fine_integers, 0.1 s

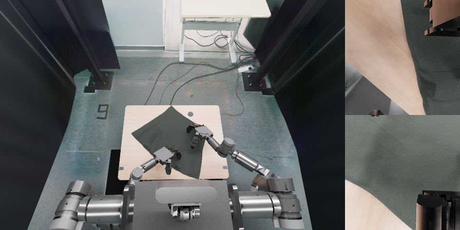R 421 -150 63, -41 38 -83, -86 14 49, 124, tips -61 -28 152, -102 -168 146, -86 -201 139, -6 -90 64. L 241 27 62, -60 -11 -79, 77 -34 -54, 124, tips -62 50 146, -92 188 127, -73 217 120, -11 105 33. Camera 32 44 1332, 42 -3 -91, -2 -100 2
42070,-15046,6304,17947,-23028,-8737,12400,-6057,-2831,15187,-10203,-16848,14626,-8626,-20094,13867,-551,-8993,6404,24136,2681,6243,-22105,-16142,8419,12422,-6177,4972,14604,-9234,18810,12710,-7259,21717,12006,-1088,10485,3289

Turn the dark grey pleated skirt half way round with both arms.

40749,-15543,6191,17907,-22999,-8699,12400,-6040,-2839,15182,-10227,-16881,14620,-8626,-20094,13867,-553,-8985,6379,24355,3956,6075,-21887,-16451,8400,12374,-6128,4951,14598,-9256,18846,12700,-7215,21650,12042,-1107,10486,3228
